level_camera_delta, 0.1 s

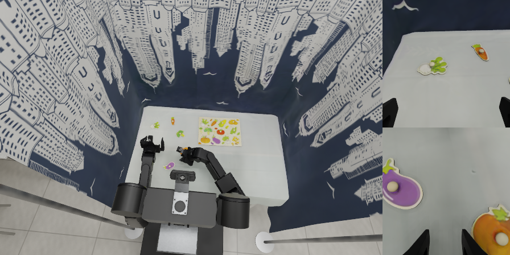R -43 1258 483, -62 77 17, 27 1 96, 30. L -218 1206 594, 8 33 94, 100 1 -9, 99. Camera 1294, 1 87 49, 100 -1 0

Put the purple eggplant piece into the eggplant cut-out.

R466491480502499507501
